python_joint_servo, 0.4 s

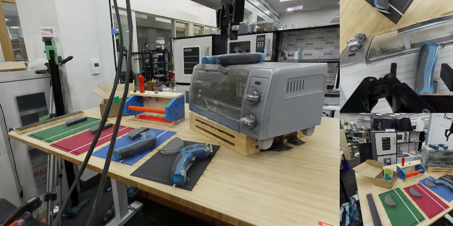R joints -12 26 -6 -69 2 95 30, 663 -196 331, -1 -1 -100, 75 66 -1, 62. Camera -16 -410 305, 81 52 -28, 53 -85 -5
arm.servo_j([-0.206, 0.456, -0.110, -1.207, 0.039, 1.665, 0.520])
arm.gripper.move(0.062)

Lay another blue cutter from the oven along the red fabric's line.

arm.servo_j([-0.225, 0.631, -0.107, -0.945, 0.067, 1.582, 0.561])
